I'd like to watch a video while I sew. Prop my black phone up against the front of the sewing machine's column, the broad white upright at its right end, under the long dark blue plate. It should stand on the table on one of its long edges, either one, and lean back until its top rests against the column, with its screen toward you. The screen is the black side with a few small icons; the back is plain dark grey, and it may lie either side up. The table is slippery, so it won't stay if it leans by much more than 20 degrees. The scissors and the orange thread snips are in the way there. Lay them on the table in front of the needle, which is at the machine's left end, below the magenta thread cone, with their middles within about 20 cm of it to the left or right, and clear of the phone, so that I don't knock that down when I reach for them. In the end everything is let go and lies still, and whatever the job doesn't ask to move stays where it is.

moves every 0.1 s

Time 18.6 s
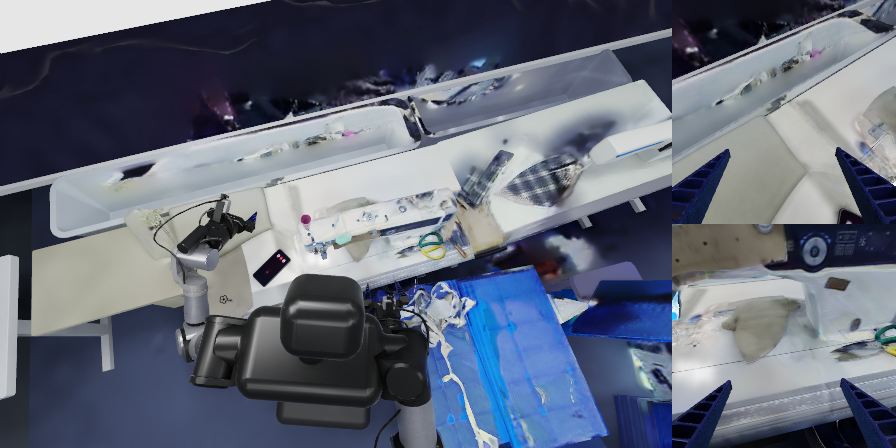C571 R543813297491530595600500509104e553745180 L416776359529554579594499466104e395767248

R512501505497499498460
R525503510494498497460
R543503519491497494460
R555504524487496492469
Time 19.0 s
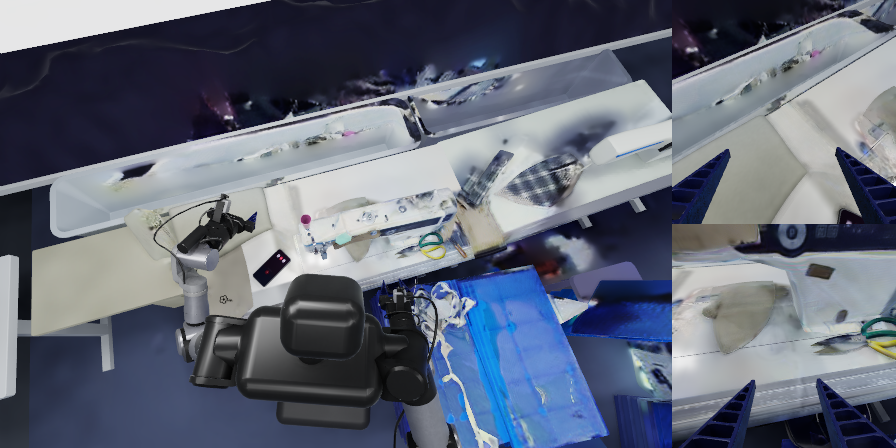C571 R556816301490543590599497512053e566743185 L416776359529554579594499466104e395767248

R560502528487496491482
R560502528487495491493
R560504527486495491500
R561505527486495490500
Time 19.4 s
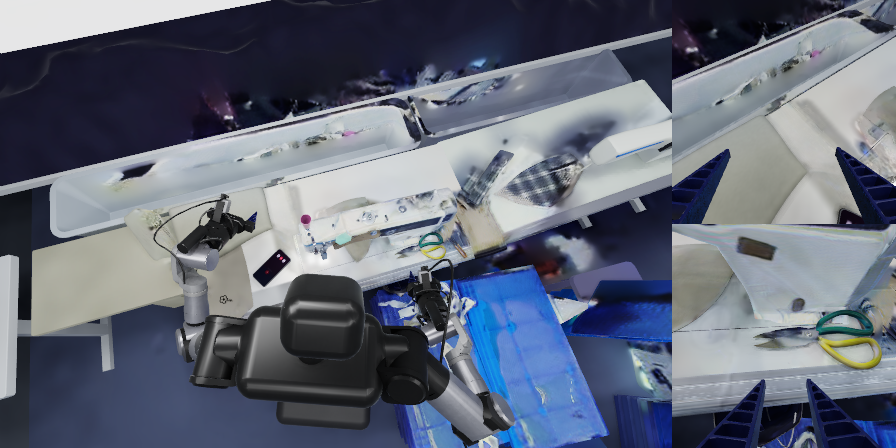C571 R581817311490562578597490520041e594733203 L416776359529554579594499466104e395767248

R562505527486496490500
R562506525486496491500
R556507524487495492500
R540504515492497493500
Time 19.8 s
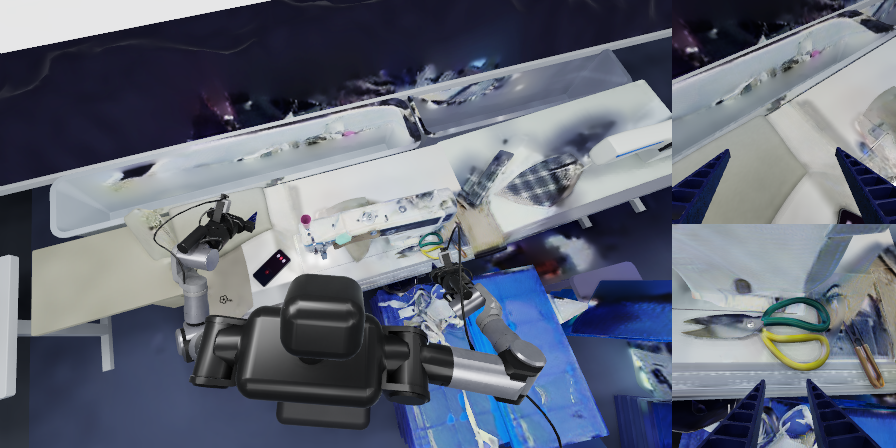C571 R604820320493576565595485528041e609715231 L416776359529554579594499466104e395767248

R522506509494497496500
R522505508494498497500
R528498509496500495500
R533498508496501493500
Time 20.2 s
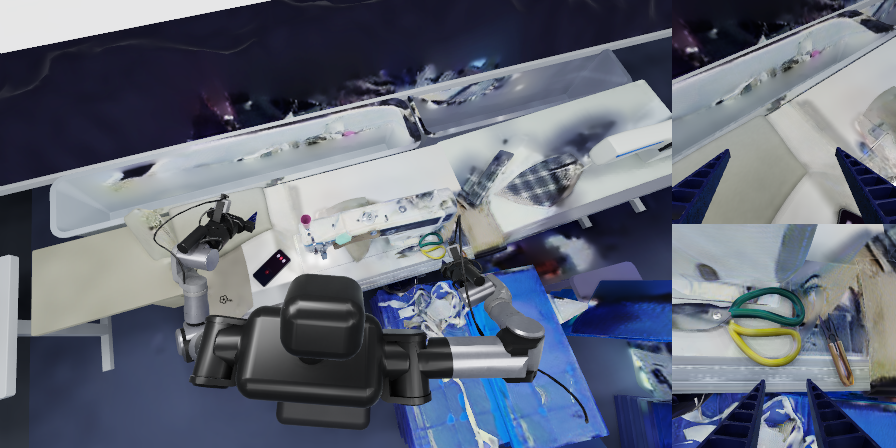C571 R613821322496581559594482531041e609709243 L416776359529554579594499466104e395767248

R526502507495499495500
R519500509495498498500e499512502
R533503516491497498500e497529505
R541510522490498497500
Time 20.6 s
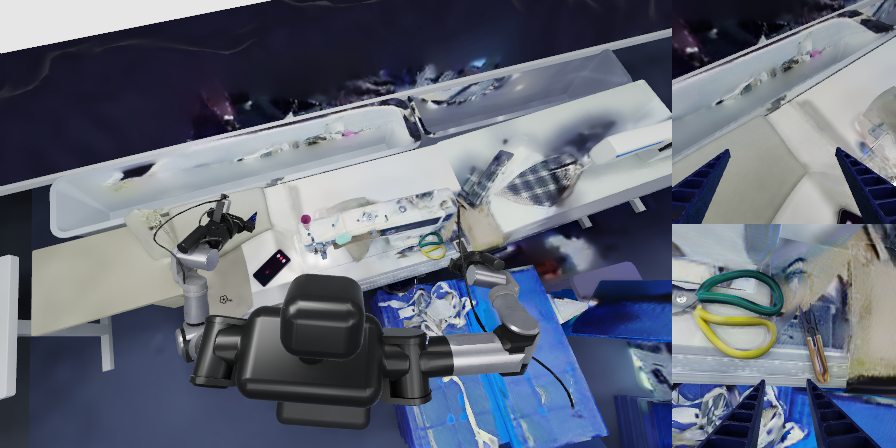C571 R624823326498587549591481537041e608714247 L416776359529554579594499466104e395767248

R542514526493499496500
R522517521497500498500
R509516514
R502510506
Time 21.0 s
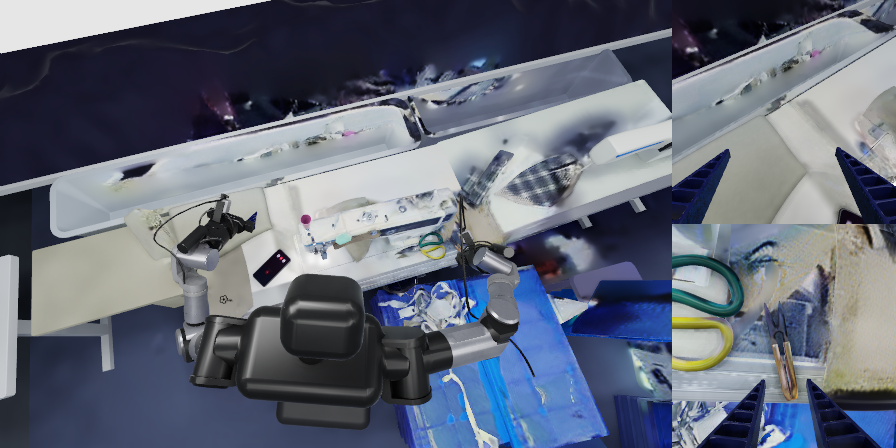C571 R632830332500590545590481539041e604727256 L416776359529554579594499466104e395767248

R501502502
hold
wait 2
R500502502
R500504503
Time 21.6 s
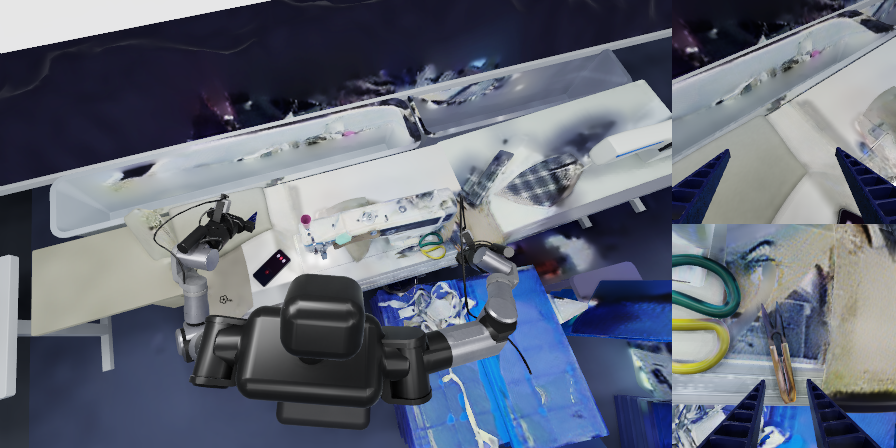C571 R633830333500589545590481538041e603728256 L416776359529554579594499466104e395767248

R499506503
R499506502
R499506502
R500506503
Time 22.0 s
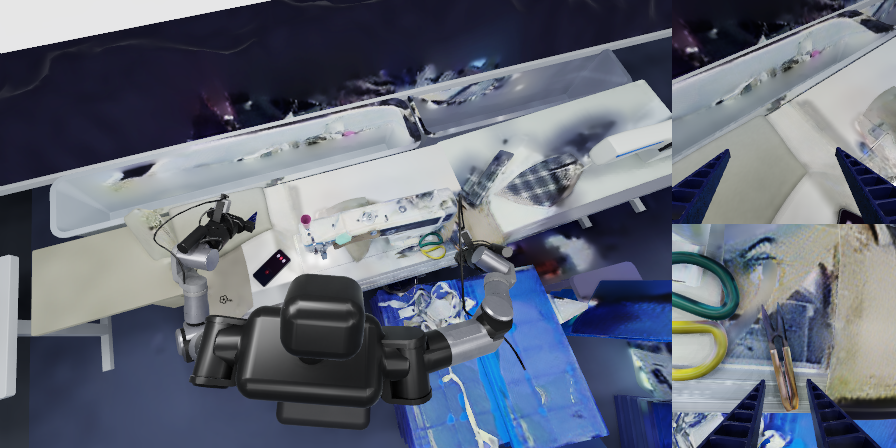C571 R632833334500589545590481538041e602731258 L416776359529554579594499466104e395767248

R500506503
R500506503
R499505502
R499504501
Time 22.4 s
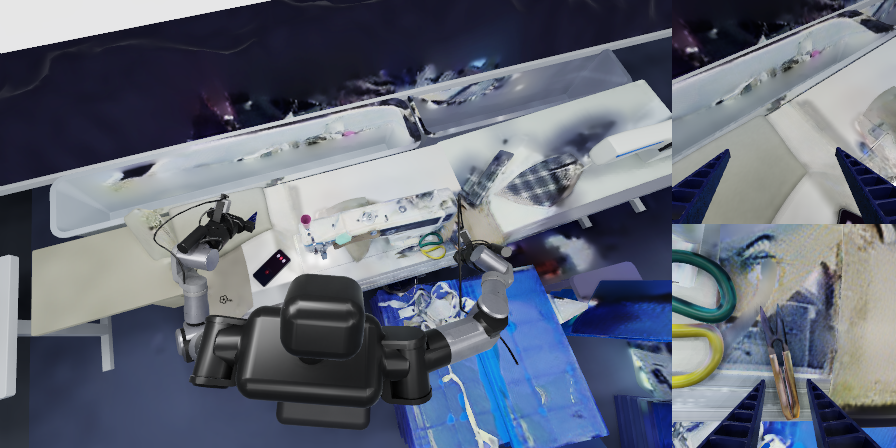C571 R632835335500589545590481538041e600733260 L416776359529554579594499466104e395767248

R500504501
R500504501
R500503500
R499503500e498507497
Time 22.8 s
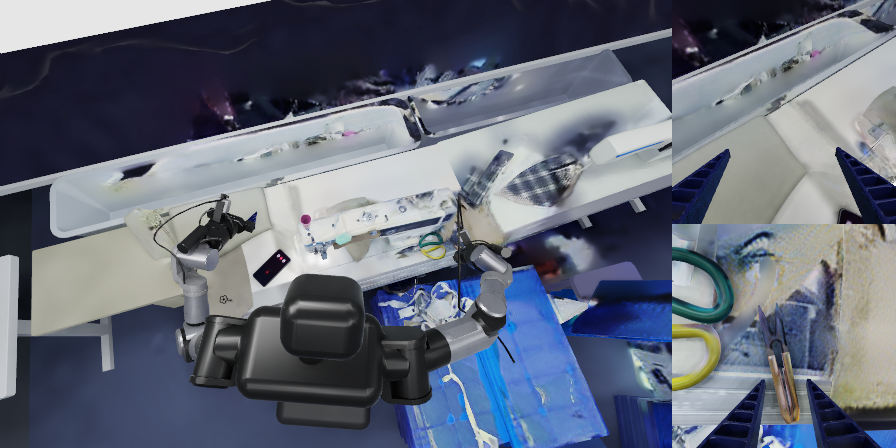C571 R633836335500589545590481539041e599734261 L416776359529554579594499466104e395767248

R499504500e497508498
R500500500500500500500
R500500500500500500500
hold
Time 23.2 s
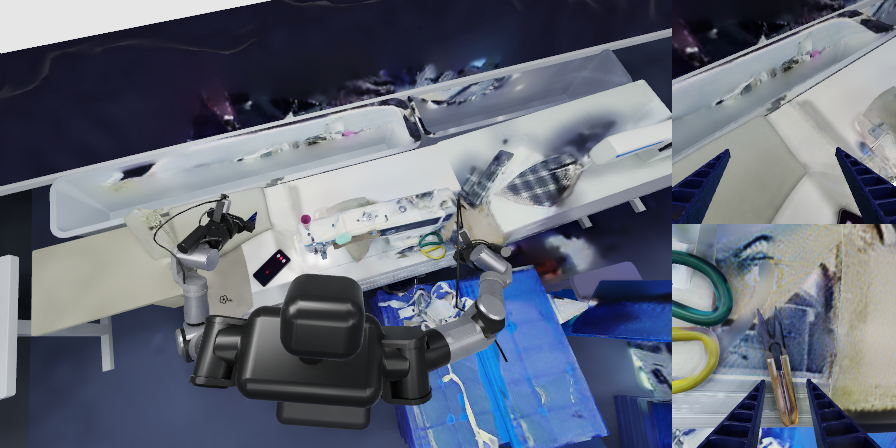C571 R633836336500589545590480538041e599736260 L416776359529554579594499466104e395767248

hold
hold
hold
R500502500500500500460
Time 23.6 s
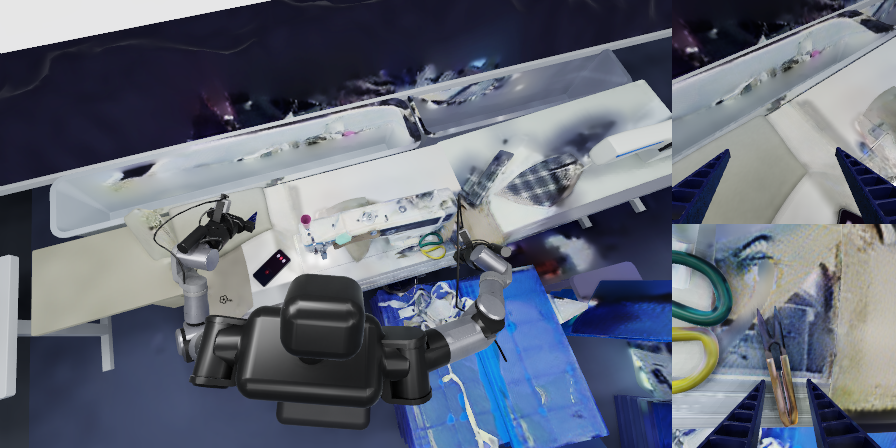C571 R633836336500589545590480538041e599736260 L416776359529554579594499466104e395767248

R500503500500500500460
R500501500500500500475
R499501500500500500487
R499501500500500500487
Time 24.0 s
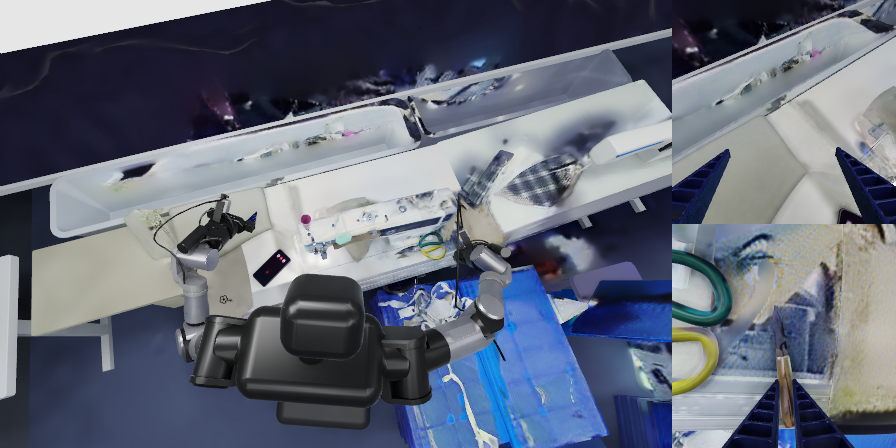C571 R633837336500589545590480538014e599736260 L416776359529554579594499466104e395767248

R500501499500500500487
hold
R500488498
R500476497
R484468492
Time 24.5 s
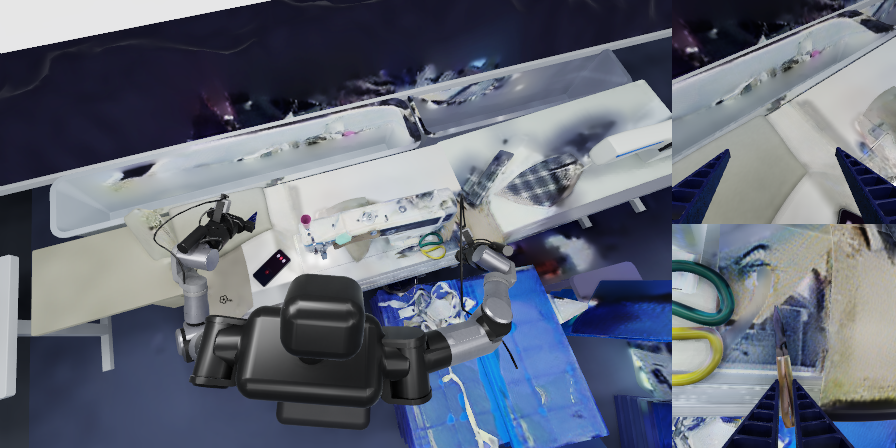C571 R633832335500589545591481537014e602732258 L416776359529554579594499466104e395767248

R463468486499499501490
R442483481498497503490
R435497480498498504490
R430504478498498504490e504491489
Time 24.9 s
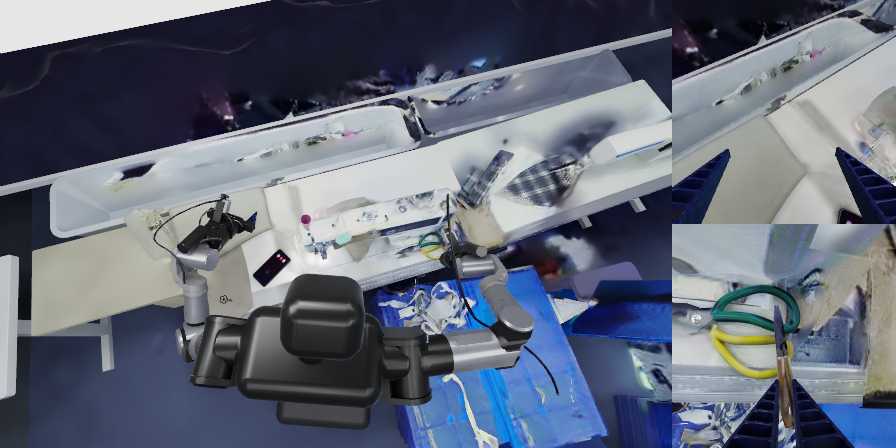C571 R611824329498590544592484537014e608717250 L416776359529554579594499466104e395767248

R433501480498498504490e502498490
R432500481499499504490
R435500481499499503490
R432501480498499504490
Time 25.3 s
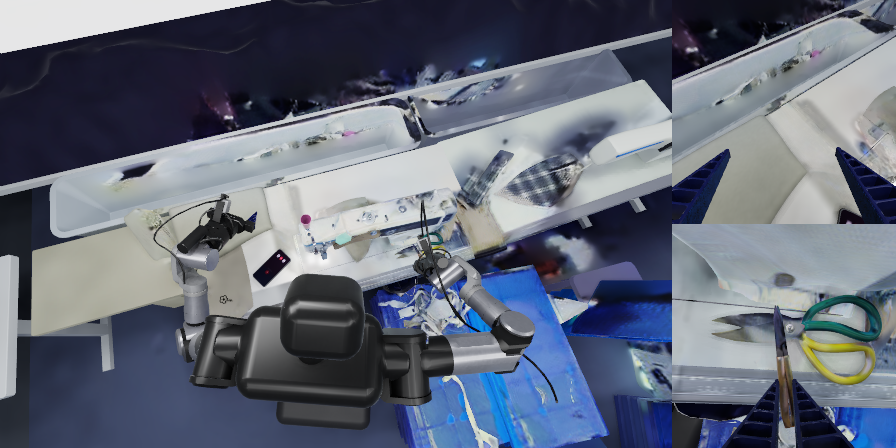C571 R584825321494591542592489537014e608719247 L416776359529554579594499466104e395767248

R433500481499499504490
R434499482499499504490
R434500481499499504490
R434499482499500503490
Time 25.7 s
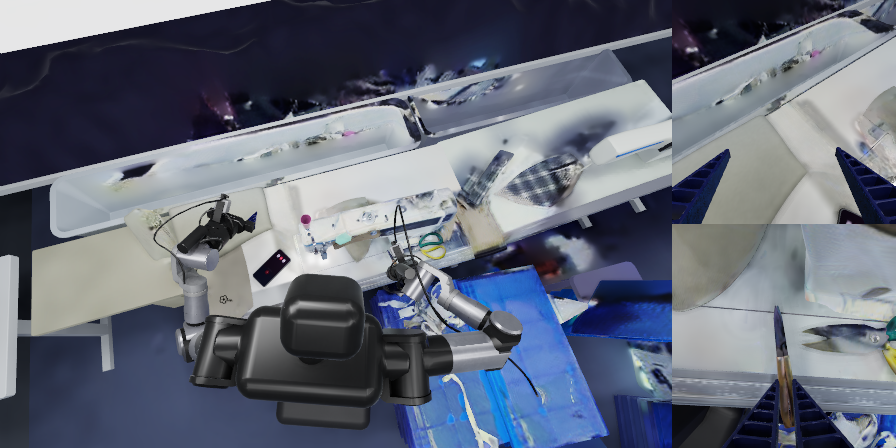C571 R557825315490591541593494537014e604731248 L416776359529554579594499466104e395767248

R434500480498500503490
R434499482499499504490e475545505
R435499482499499504490e469547504
R447510484499500503490
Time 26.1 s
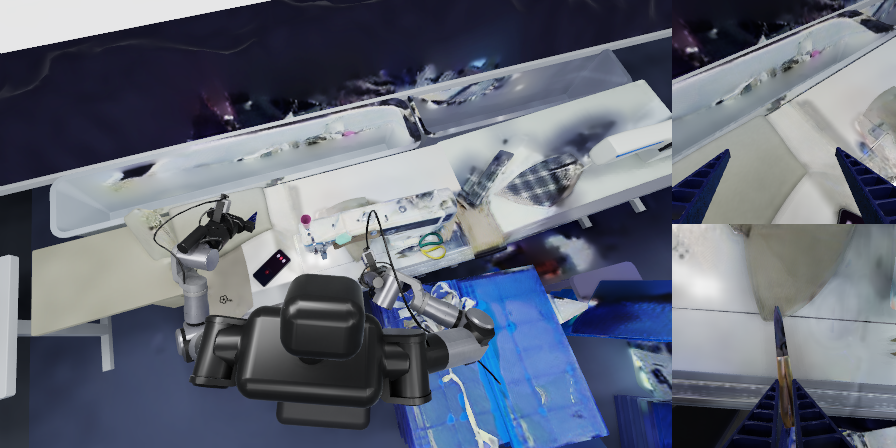C571 R534825309486591539593498537014e596747251 L416776359529554579594499466104e395767248

R459521487499500502490
R482526493
R496526497
R503518500
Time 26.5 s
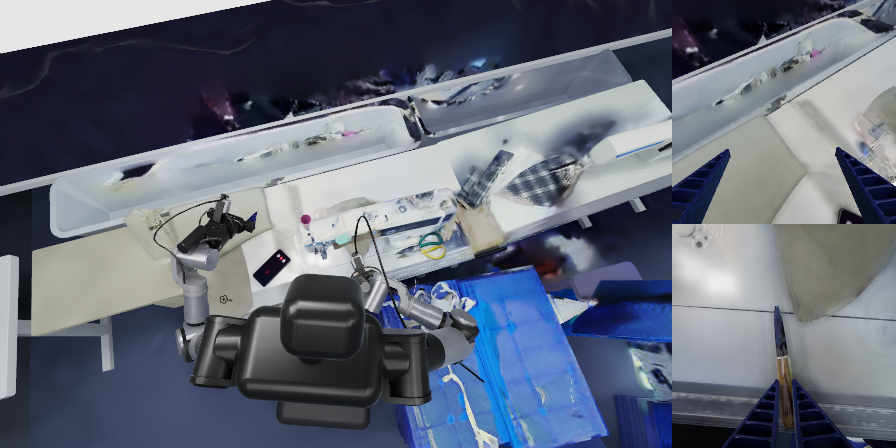C571 R524834306485591539593500537014e588756250 L416776359529554579594499466104e395767248

R500509499
R500503500
hold
hold
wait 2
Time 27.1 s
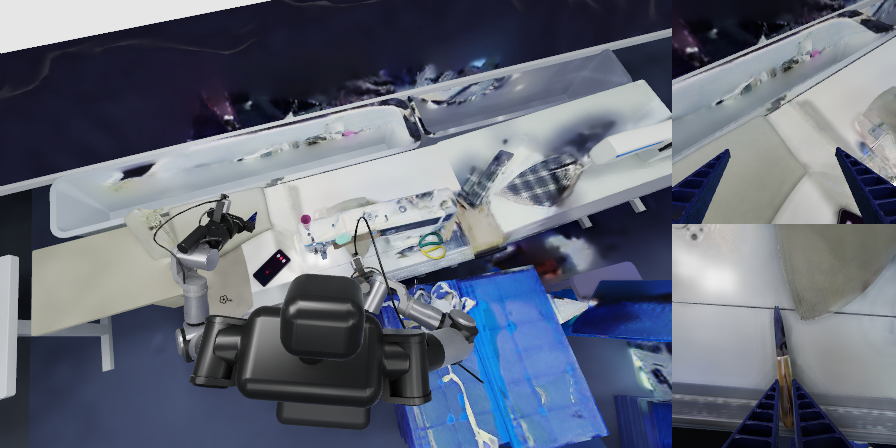C571 R524836306485591538593500537014e587756250 L416776359529554579594499466104e395767248

R500500500500500500540 L502505495497501502493
R500500500500500500540 L504511491494503503493
R501486500500500500540 L507514488492504504500
R501472500500501500523 L507516486491504505500
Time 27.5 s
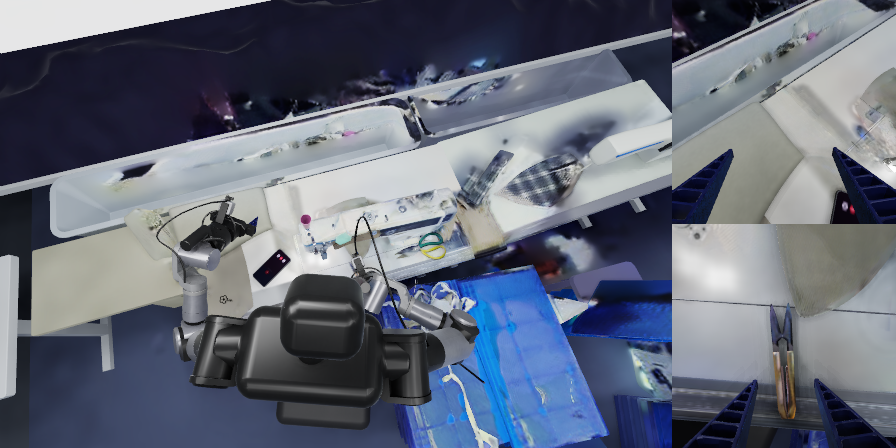C571 R524833305485591538593500537058e588755250 L418781355529562573593501463097e393766249

R516472506497512503509 L509520482489505507500
R531479507494522506500 L510524479487506508500
R541489509493526505500 L511525478487507508500
R538495509492526506500 L511525478487506508500
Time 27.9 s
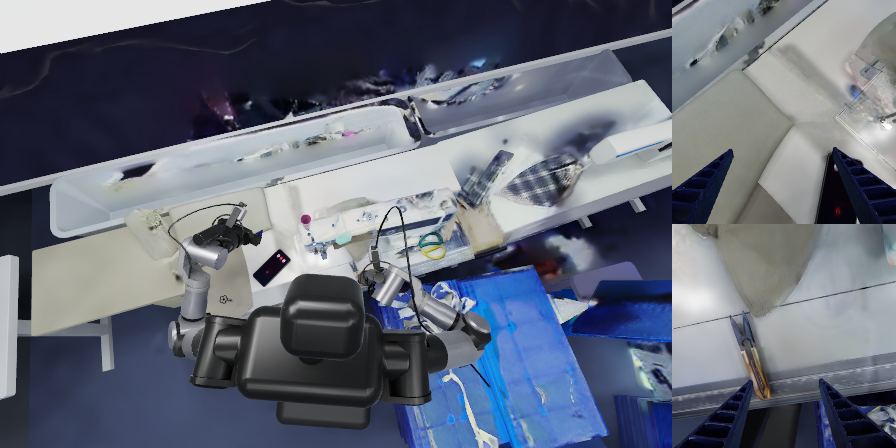C571 R534826307488593534599509512064e593750249 L421790347526576560590504456097e391764251

R539498513492527506500 L511525478486506508500
R539498516492527506500 L512524478486507508500
R538498518492527506500e503497498 L510525479486506508500
R538498520492527505500e500499500 L510526478486506508500e488487516
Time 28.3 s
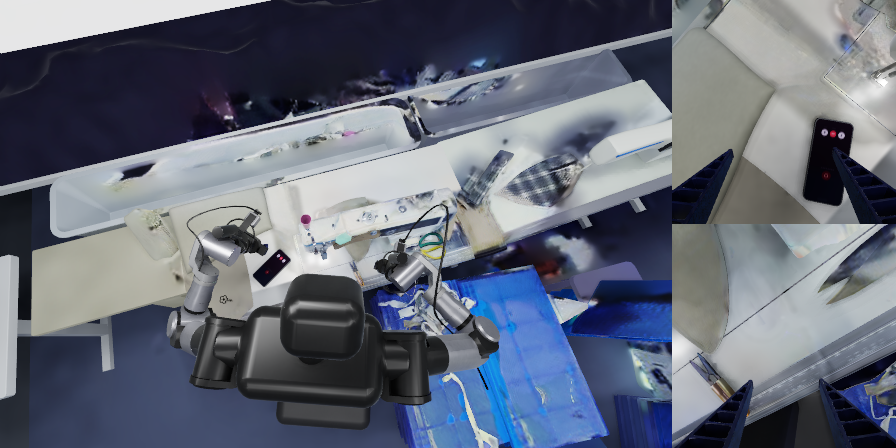C571 R551826312490596525593518467064e597746247 L425802336520590539584505446097e390762257

R536499520491527505500 L510525478486507508500e486484517
R535498521492527506500 L509526477486507509500
R535497522492527506500 L510526477486506508500
R535498522492527506500 L511526477486506508500e501492522
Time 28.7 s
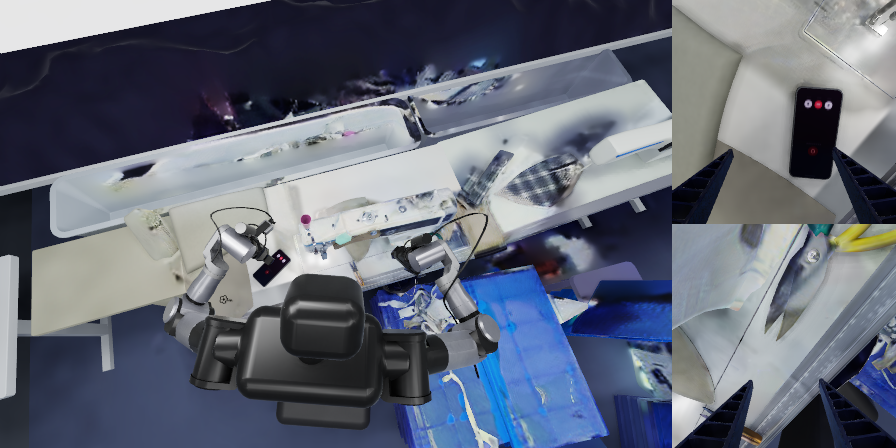C571 R566826319490598517571519433064e596745251 L429812326510598518578503438097e388759264

R535497524492527506500 L511526480487506507500e499490523
R535498523491527506500 L508525483489506507500
R534498523491527506500 L509525487491504505500
R533497522492528506500 L510525490493503504500
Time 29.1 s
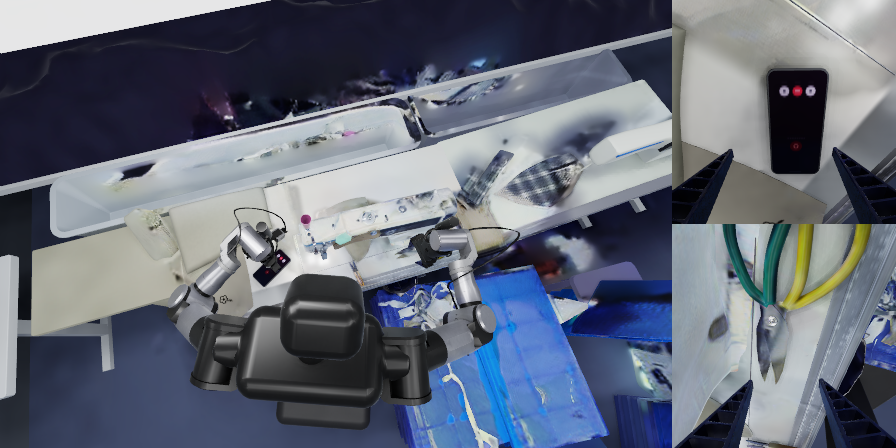C571 R580825327486599509538514409064e594744260 L433823320502600504574501432097e391758271

R529500520493524505500 L508521495495502503500e502494514
R525504518493520505500 L507518497497501501500e498490514
R513512512496512504500 L502514501
R504518507499505502500 L504514500
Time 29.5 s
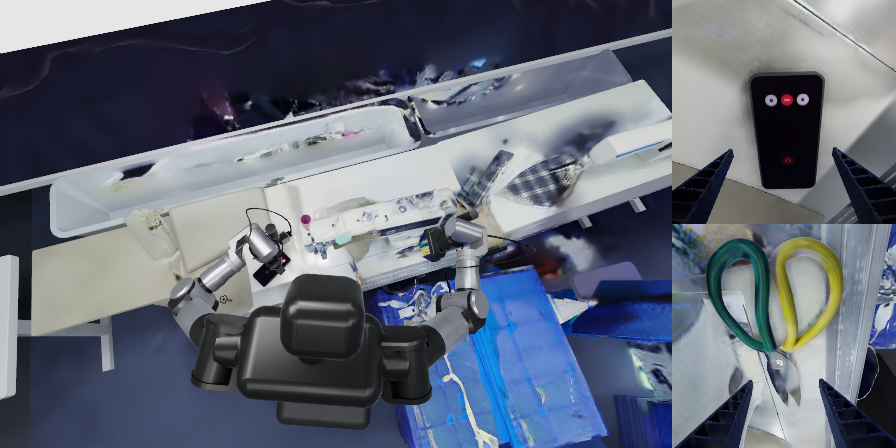C571 R589827333482598506516509402064e590743269 L435829318500600500573500431097e392756275

R499512502 L504507501
R499503501 L502502500e499497504
R499499502 Le498496504
R499499502
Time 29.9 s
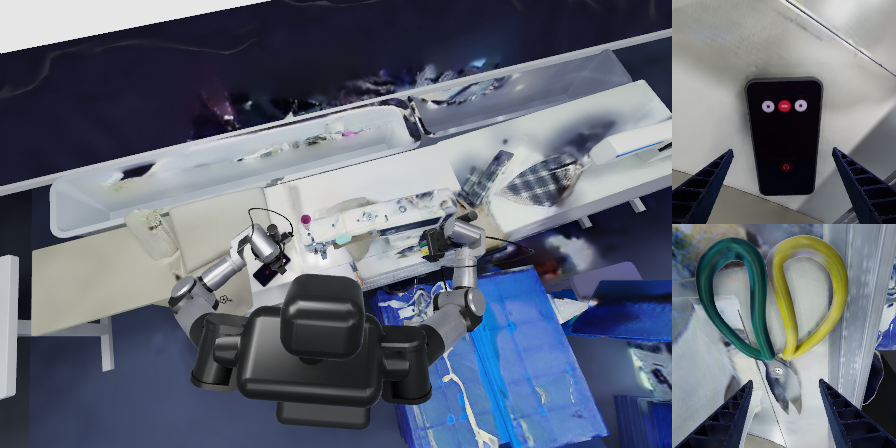C571 R589831333481598506515509402064e588744271 L436831319500600500573500431097e392756276

R499499502
hold
hold
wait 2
R499502499 L499502499
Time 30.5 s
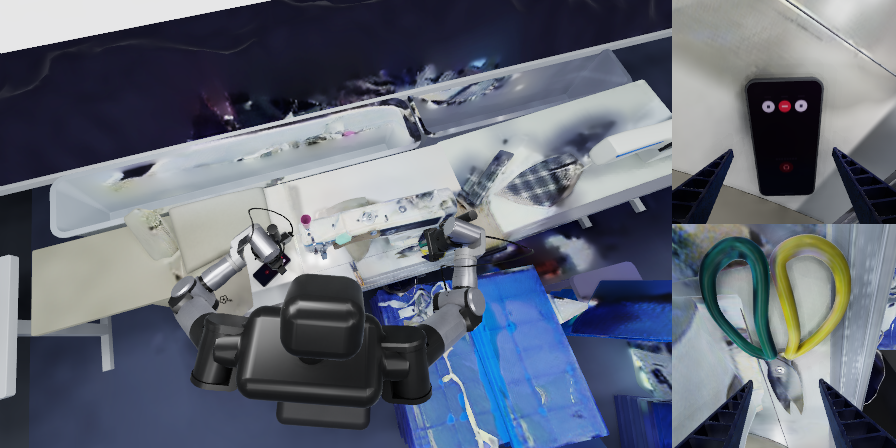C571 R589830334481598506515509402064e588744271 L436831319500600500573500431097e392756276

R499504498499500499500 L499504497
R498506497 L498506496
R498504499 L499504497e495494503
R499504499 L499504497e495493504
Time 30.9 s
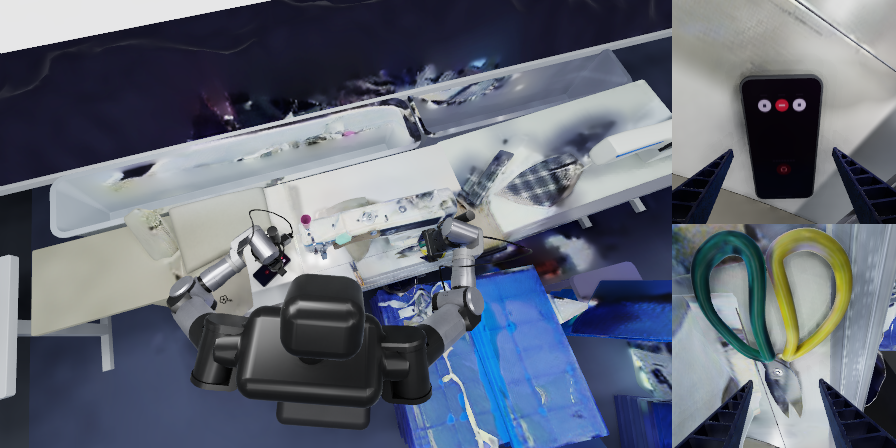C571 R588832333482598506515508401064e587744271 L436833318501600500573500432097e391755276

R499505498499501500500 L498504498
R498505497 L499506496
R499503499 L498504497
R500504499 L499504498
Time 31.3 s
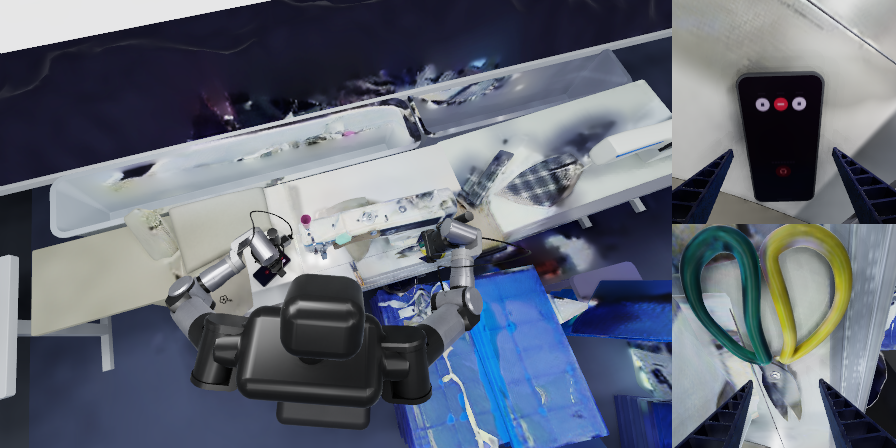C571 R587834333482598505514508401064e587745271 L435834317500600500573500431097e391755275

R500506499 L499505499
R499506499 L500507498
R500503500 L501505498e499497503
R500503500 L501502499e498495504
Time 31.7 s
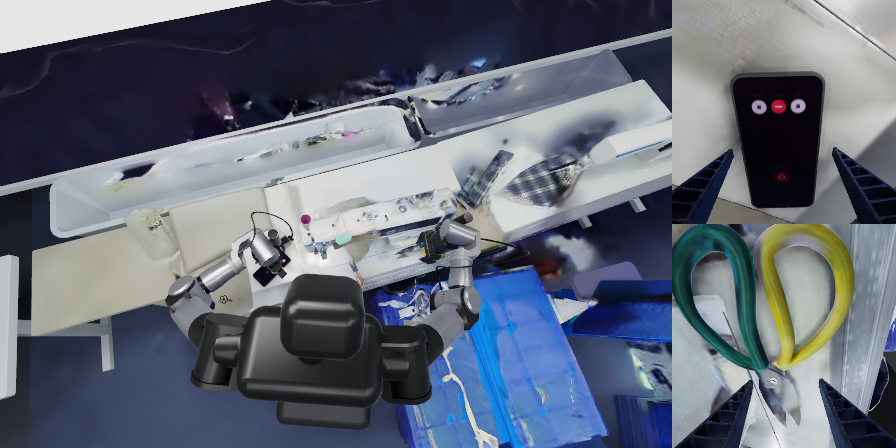C571 R587836332482598505514508401064e586745272 L435836316501600500573500431097e390755276

R500504500
R500504500
R500503500
R500503500
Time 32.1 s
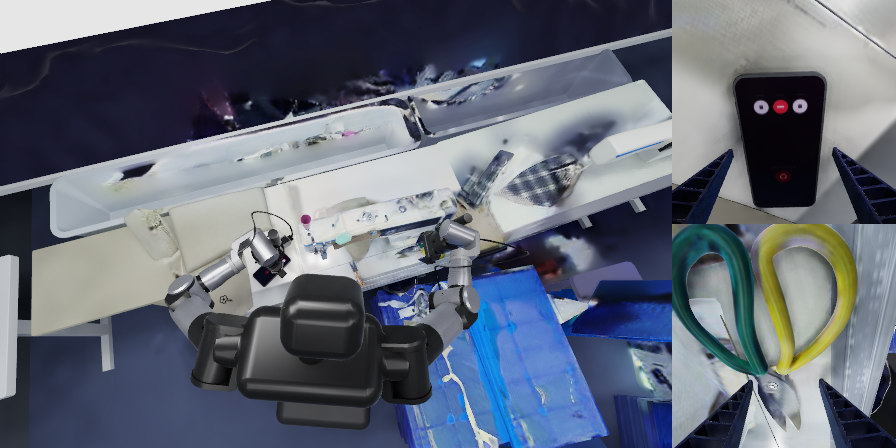C571 R587837332482598505514508401064e585746272 L435836317500600500573500431097e390754276

R500503500
R500500500
hold
hold
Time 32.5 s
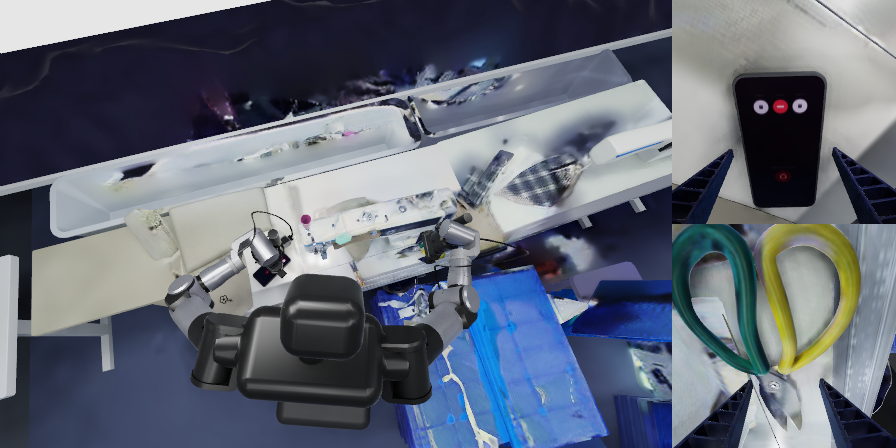C571 R587837333482598505514508401065e585746273 L435836317500600500573500431097e390754276

hold
hold
R501500499499500500460 L500501500
R502500499499500500460 L500502500
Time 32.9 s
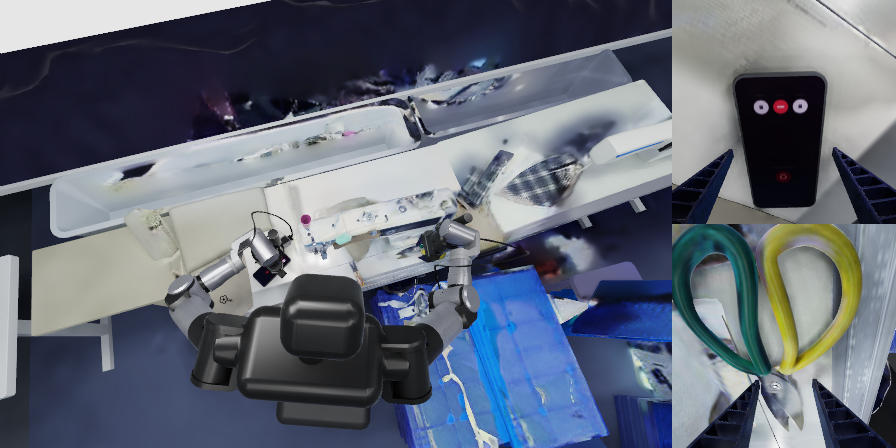C571 R587837333482598505514508401042e585745273 L435836317500600500573500431097e390754276

R501500499499500500460 L500503500
R500501498499500500468 L501504500
R501501498499500500471 L501504499
R501501498499500500471 L501503499
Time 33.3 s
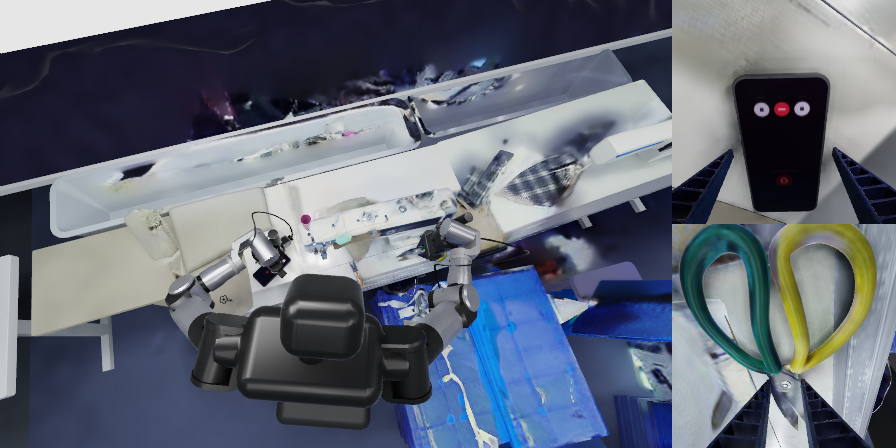C571 R587836333482598505514507401030e585745273 L435838317500600500573500432097e390754276

R500500500500500500472 L500500500
L500500500
R501499499
R501499499
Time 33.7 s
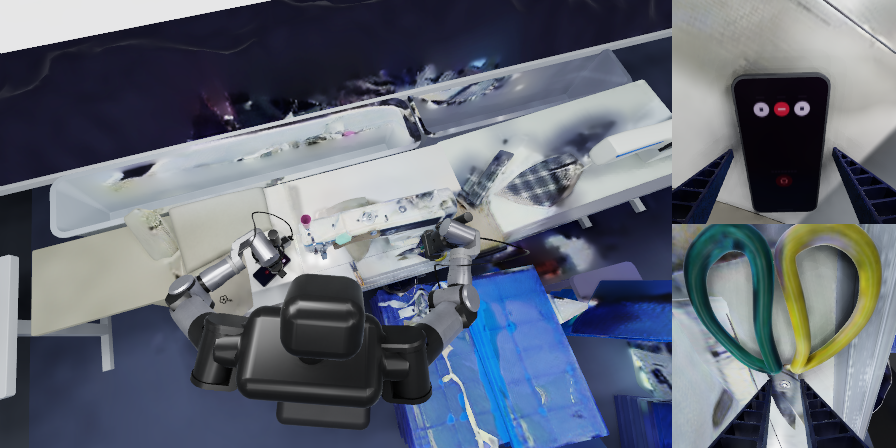C571 R587836333482598505515508401028e585745273 L435838317500600500573500432097e390754276

R501498499
R501498499
R501499499500500500480
L500501500
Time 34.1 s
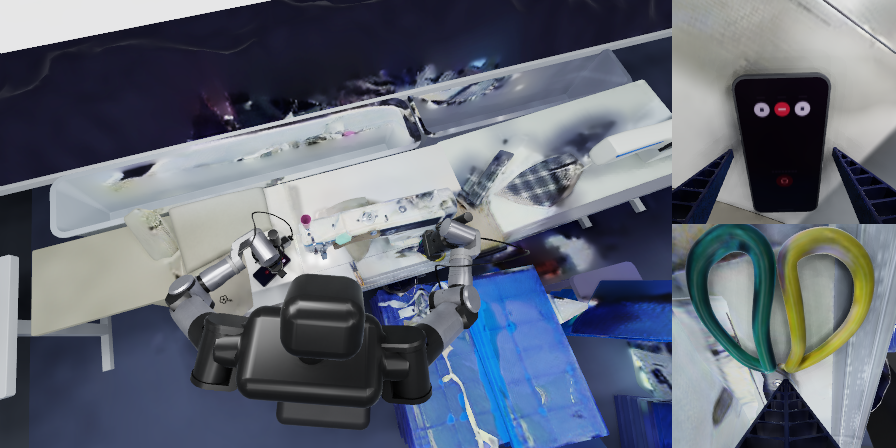C571 R587836333482598505515508401000e586745273 L435838317500600500573500431097e390754276

L500502500
L501503499
L500500500
hold
L500499500
hold
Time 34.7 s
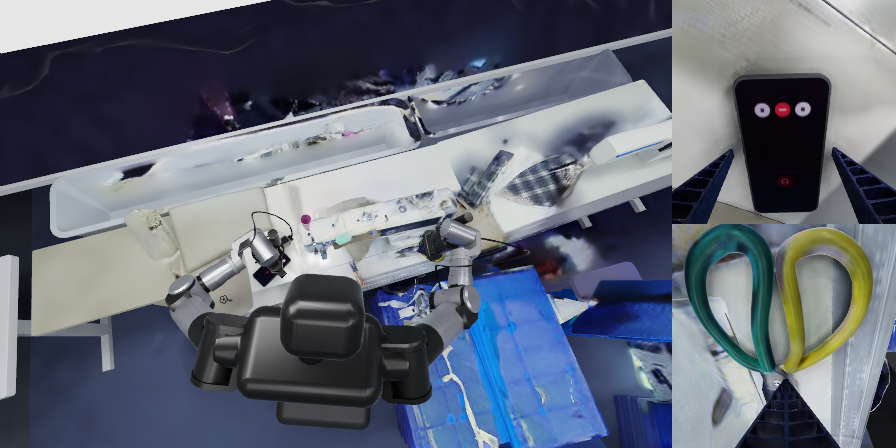C571 R587836333482598505514508401000e586745273 L435838317501600500573500431096e390754276

hold
hold
L500500499500500500460
L501500498500499501460
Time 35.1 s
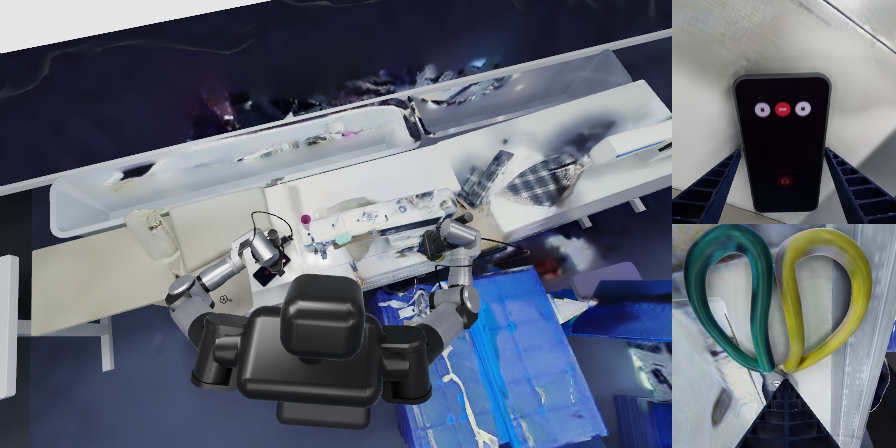C571 R587836333482598505514508401000e586745273 L435838317500600500573500431083e390754276

L501500498500499501473
L502501499500500500482
L502501499500500499482
L502501499500500499482
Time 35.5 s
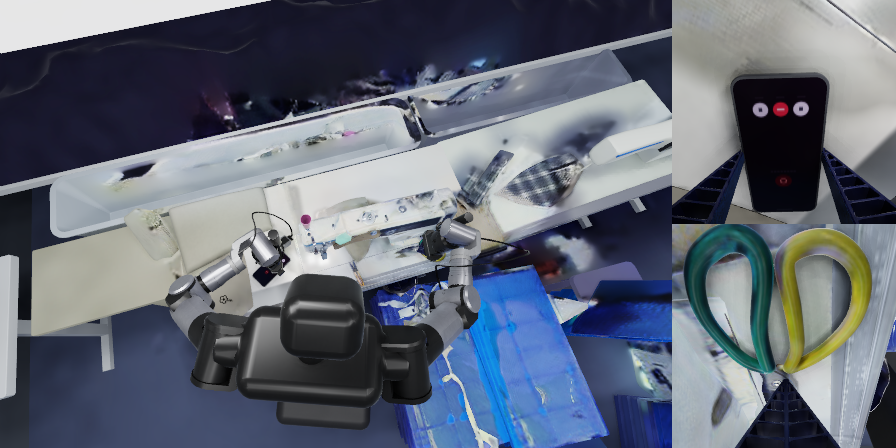C571 R587836333482598505514508401000e586745272 L435838317500600500573500432074e390754276

hold
hold
R500498500500498497540
R501495499499496494540
R499495499500497495540
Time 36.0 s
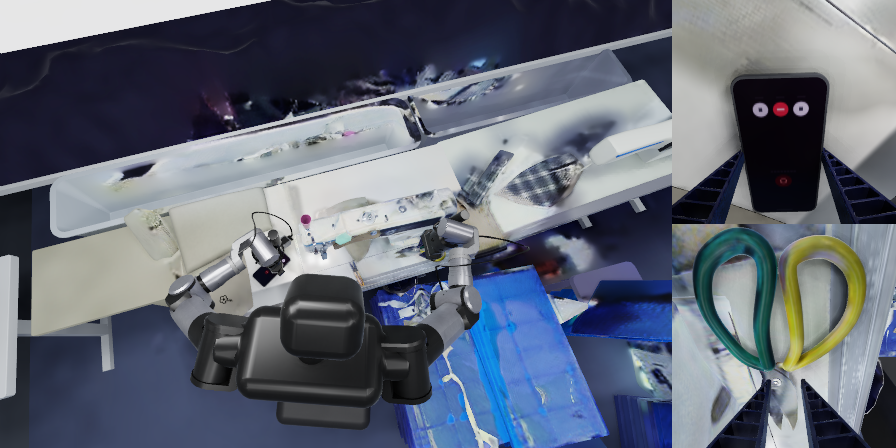C571 R588835333486599504517506402030e586745272 L435838317500600500573500432074e390754276

R499498498500496493536
R500500497500494490523
R498501498500494492510
R499503498500495495500
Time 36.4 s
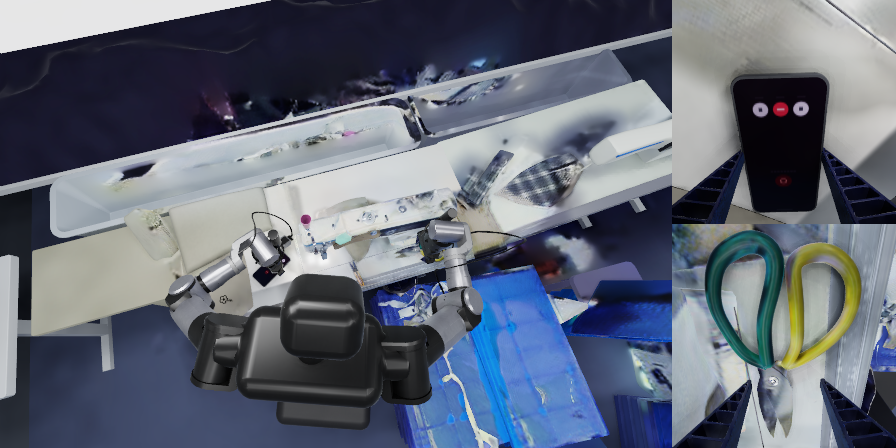C571 R588834332497600503524503403066e587746270 L435838317500600500573500432074e390754276

R500505498499498498500
R499505499
R498504501
R498504502
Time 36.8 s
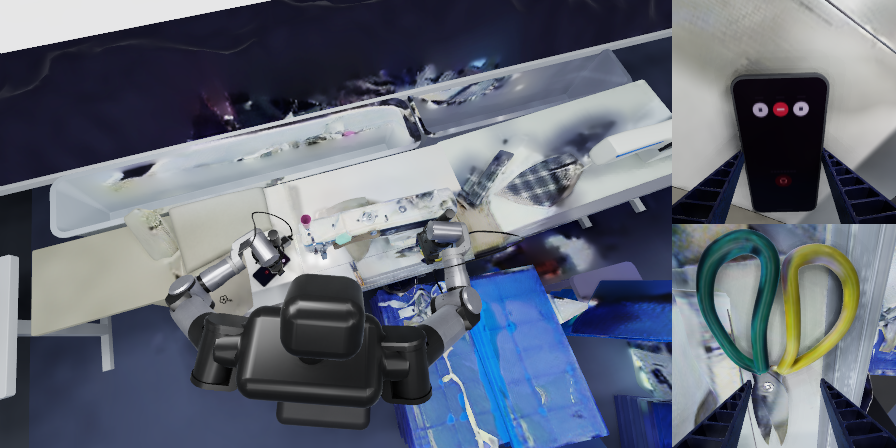C571 R588836331499600501526502403066e587746270 L435838317500600500573500432074e390754276

R498504502
R498503501
R498503501
R498504501
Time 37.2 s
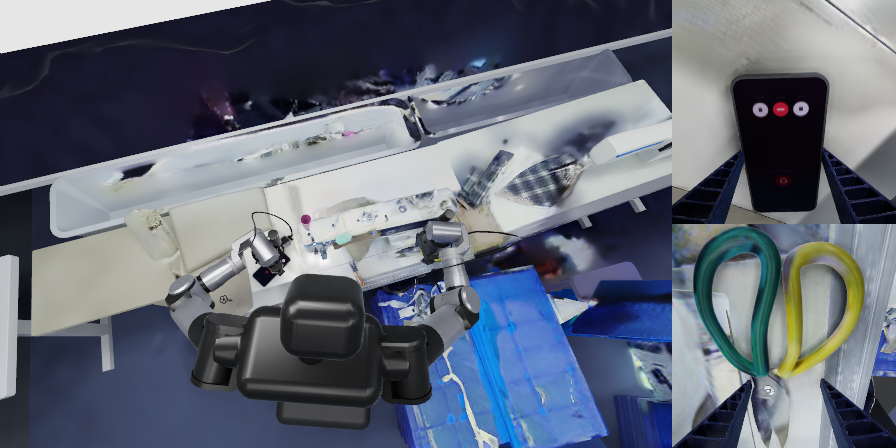C571 R588837331499600501526502403066e586746271 L435838317500600500573500432074e390754276

R498504501
R498504501
R500500500
hold
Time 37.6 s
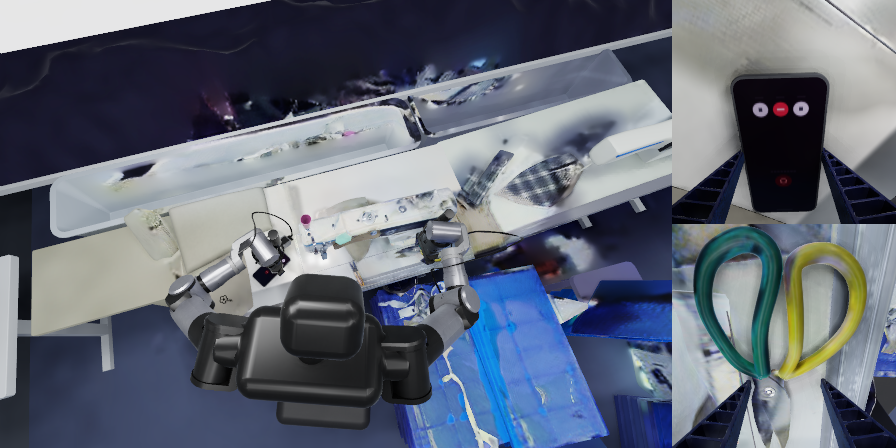C571 R588837331499600502526502403067e586746271 L435838317500600500573500432074e390754276

hold
hold
hold
R498500500500500500460
R497500500500500500460
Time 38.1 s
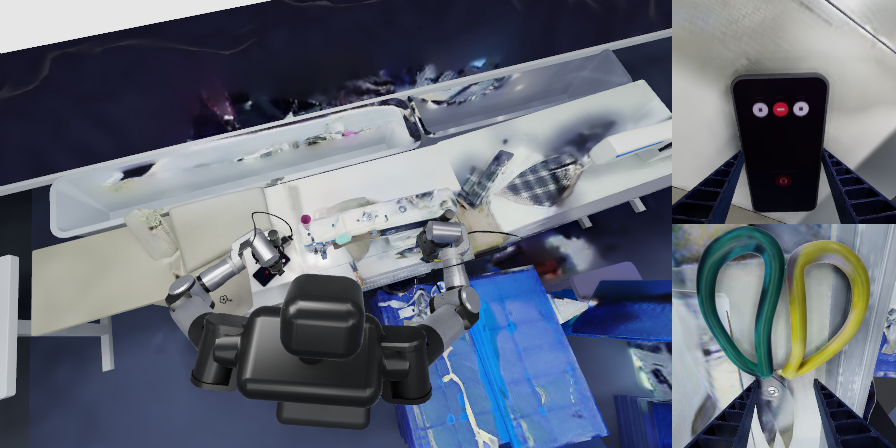C571 R588837332499600502526502403044e586746271 L435838317500600500573500432074e390754276

R498501500500500500460
R500501499500500500466
R500501499500500500473
R500501499500500500474
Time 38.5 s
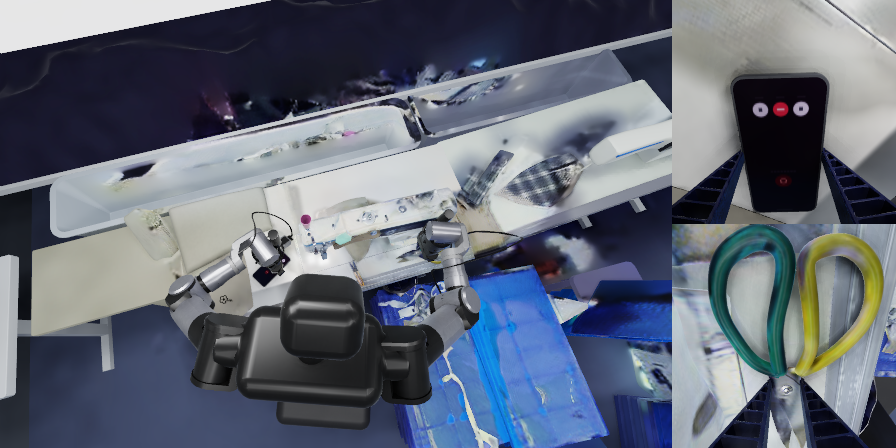C571 R588837332499600502526502403028e586747271 L435838317500600500573500432074e390754276

R500501499499500500474
hold
hold
hold
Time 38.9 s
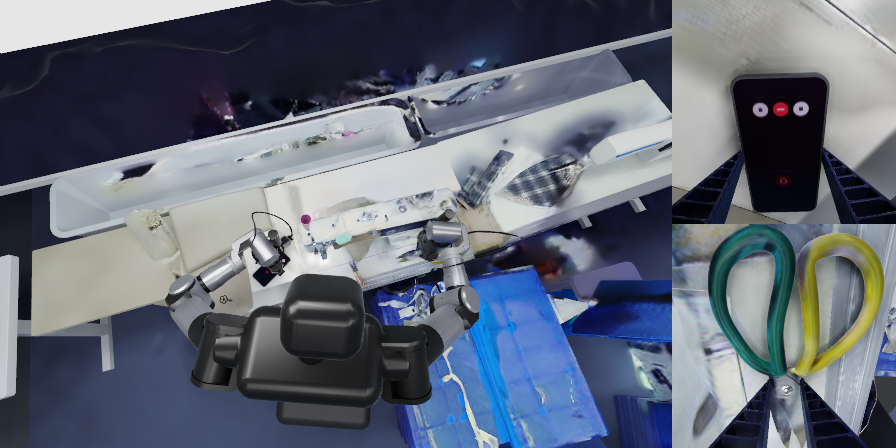C571 R588837332499600502526502403028e586746271 L435838317500600500573500432074e390754276

hold
R500490496 L497487498
R501479494 L494474497
R485475488 L500464499506493491490
R466478481501499500490 L511462498510486482490
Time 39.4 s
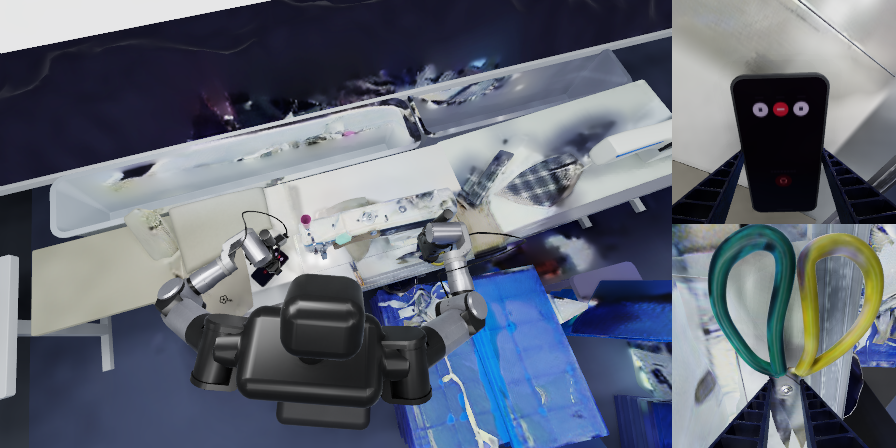C571 R584830327499600501525501403028e590746266 L435827315510599505578495438074e384750271

R452487476501496500490 L514468497510484480490
R451492476501496500490 L517474498510484480490
R447496474500496501490 L517477497510484480490
R445498475500496501490 L515478496510484480490
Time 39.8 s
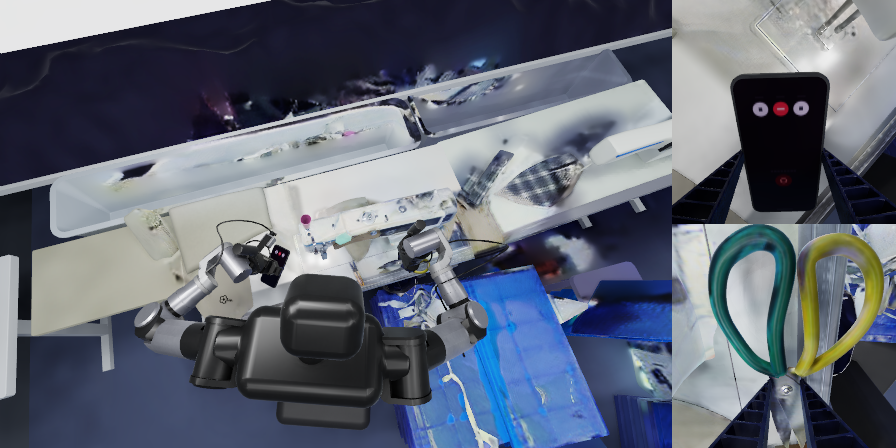C571 R563828318499600501528501404028e590750259 L443816315536590523587477455074e375747253

R444498477501497500490 L512479496510484479490
R444498477501497500490 L509481496510483480490
R443497478500496501490 L506484496510483480490
R444497479500496501490 L505485496510483479490
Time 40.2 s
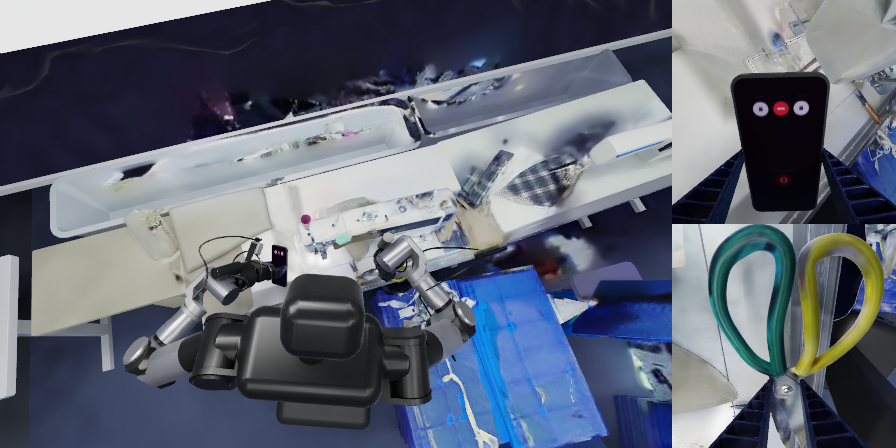C571 R540827309499600501531501405028e584756259 L447808314553571546585455471074e374745230

R443497482501497500490 L501487496509483480490
R442497483501497500490e476509518 L500488496509483480490
R441497485500497501490e473506522 L498490496509483480490
R443497487501496500490 L496493495509483480490
